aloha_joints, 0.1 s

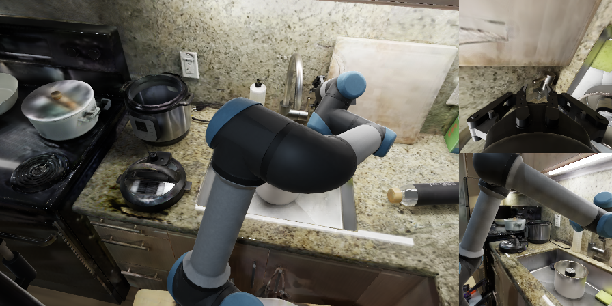R joints -210 -66 92 -151 -57 52, 765 -129 181, 69 24 -68, -65 -22 -73, 39. Camera -195 -13 849, 68 14 -72, 20 -98 -1
[-3.664, -1.150, 1.604, -2.639, -0.988, 0.912, 0.46]

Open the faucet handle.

[-3.656, -1.130, 1.594, -2.652, -0.992, 0.919, 0.46]
